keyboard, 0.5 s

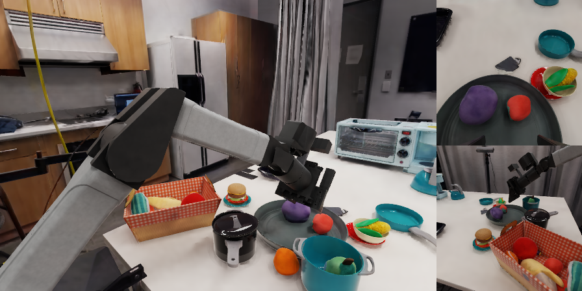R 215 314 529, 59 60 54, 67 1 -75, 67. Camera 423, -1 26 96, 100 4 0

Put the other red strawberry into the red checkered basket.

> d10 f6
